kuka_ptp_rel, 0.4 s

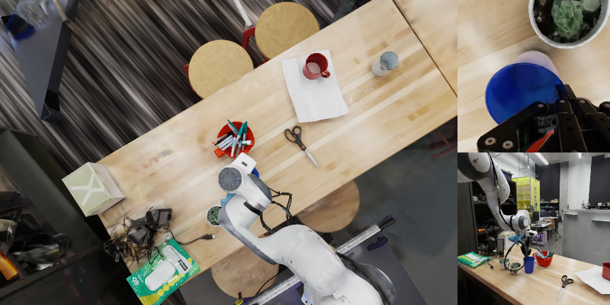R joints -6 12 12 -126 -11 135 39, 541 37 80, -4 -10 -99, 42 90 -11, 4. Camera 544 82 1439, 7 -5 -100, -55 -83 0

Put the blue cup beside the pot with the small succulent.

PTP_REL {A1 -1.89, A2 -7.41, A3 -0.61, A4 -3.94, A5 2.63, A6 -2.91, A7 -4.50}
GRIP(0.3)
